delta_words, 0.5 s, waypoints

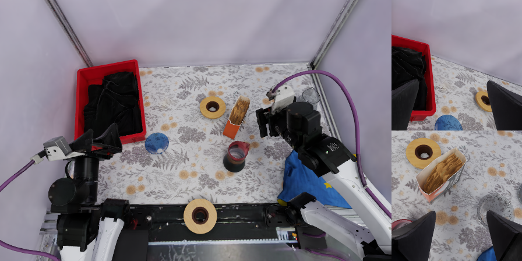R 222 627 389, -23 45 86, 93 -16 33, 67. L -281 548 302, -7 -20 98, 91 -41 -2, 87. Camera 892, -2 88 48, 100 2 0

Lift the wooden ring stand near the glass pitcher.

R left 123 down 43 away 85 tipnear 20 ccw 25 tipright 18 close 1
